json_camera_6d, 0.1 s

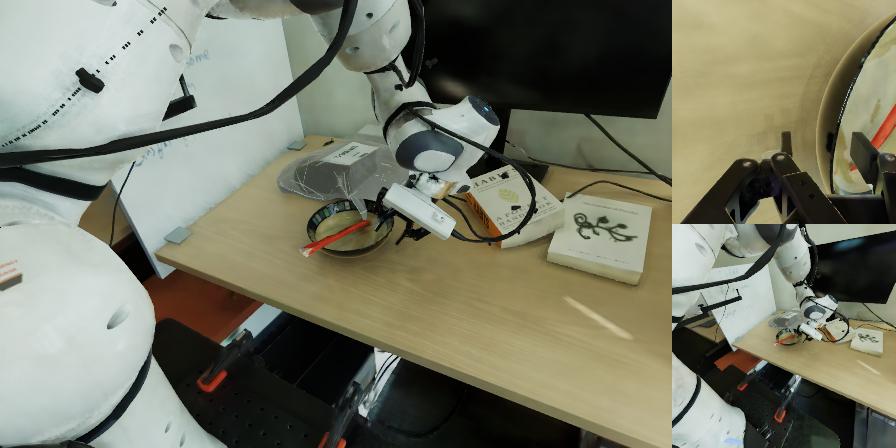R 117 21 903, -37 61 71, -84 -54 3, 50. Camera 602, -12 -80 -58
{"arm": {"position": [0.117, 0.021, 0.903], "rotation": [-0.404, 0.581, -0.706, -0.839, -0.544, 0.032], "gripper": 0.050}}

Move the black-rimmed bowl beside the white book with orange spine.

{"arm": {"position": [0.116, 0.022, 0.900], "rotation": [-0.407, 0.579, -0.707, -0.837, -0.545, 0.035], "gripper": 0.050}}
